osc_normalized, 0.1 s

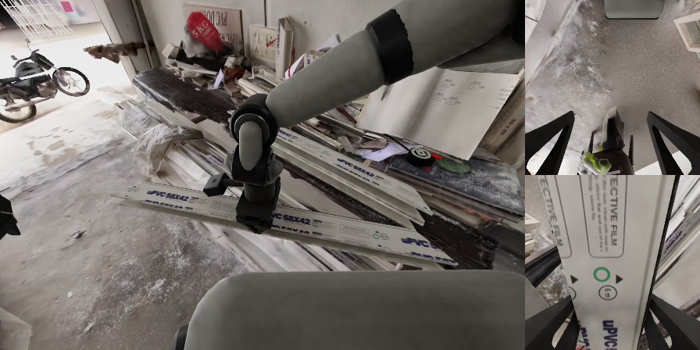R 303 67 85, -1 0 -100, 97 -24 -1, 59. L 183 480 172, 0 0 -100, -100 1 0, 87. Base. Camera 63 61 468, 70 0 -72, -1 -100 -1

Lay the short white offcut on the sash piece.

[0.099, -0.065, 0.030, -0.008, 0.000, -0.066, 0.60, 0.000, 0.000, 0.000, 0.000, 0.000, 0.000, -0.95, 0.000, 0.000, 0.000]
